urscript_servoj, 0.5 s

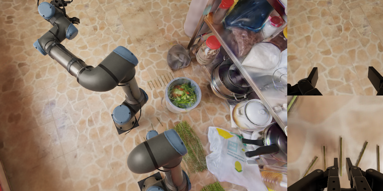R joints 1 -122 -151 3 90 155, 124 58 35, 0 0 -100, -90 -44 0, 17. L joints 26 -100 -90 -58 69 40, -77 930 490, 17 47 -87, 94 -33 0, 87. Camera 43 9 1406, 12 28 -95, 91 -41 0
servoj([0.0233, -2.1292, -2.6425, 0.0606, 1.5675, 2.7013]) # right
rq_move(206) # right
servoj([0.4514, -1.7487, -1.5694, -1.0086, 1.2111, 0.6971]) # left
rq_move(1) # left

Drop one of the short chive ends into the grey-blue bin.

servoj([0.0237, -2.1542, -2.6402, 0.0826, 1.5674, 2.7017]) # right
rq_move(208) # right
